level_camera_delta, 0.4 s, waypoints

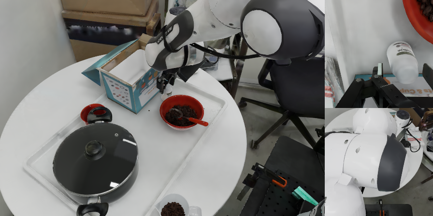R 18 693 735, -10 99 7, -59 0 -81, 63. Camera 749, 0 74 67, 100 0 0

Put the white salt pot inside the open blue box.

R501499498500500500499
